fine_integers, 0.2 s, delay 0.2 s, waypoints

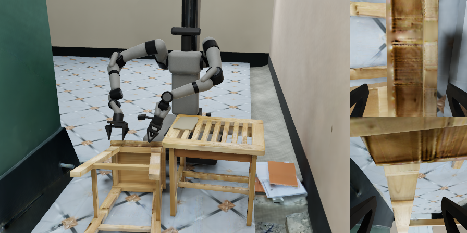R 476 -280 -248, 53 6 -84, -5 100 4, 75. L 406 -103 -256, 15 -35 -93, -98 -16 -9, 89. Camera 2079 452 510, -91 -23 -34, -24 97 0
47575,-27985,-24818,-534,25768,672,7488,40637,-10327,-25587,22141,-19131,5133,8942

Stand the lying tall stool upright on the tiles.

48708,-29004,-28802,-498,25918,632,7572,40484,-11682,-29592,22090,-19176,4987,9000
